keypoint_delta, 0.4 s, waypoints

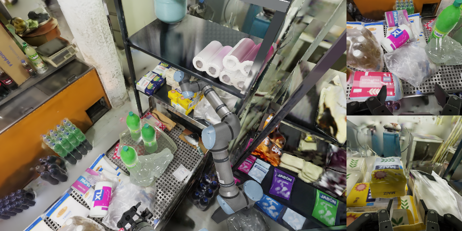R 237 967 1110, 66 47 58, 70 -9 -71, 51. L -174 923 98, -38 87 32, 66 1 76, 87. Camera 1341, 0 81 59, 100 0 0

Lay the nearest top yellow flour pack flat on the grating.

R501508499502498497496499504 L500500500503500503497500497
